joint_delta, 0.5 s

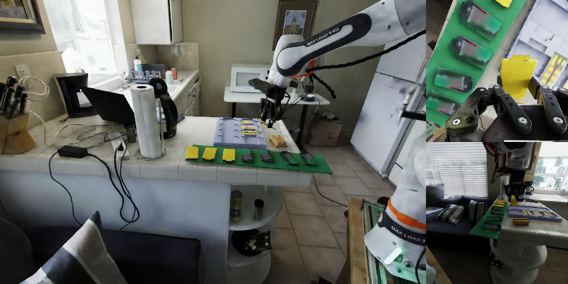R joints 0 -7 -17 -127 5 125 104, 509 -135 122, 12 8 -99, 83 -56 6, 48. Camera 225 698 460, 50 -74 -45, -83 -56 1

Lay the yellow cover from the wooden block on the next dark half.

R556578568554309432562460
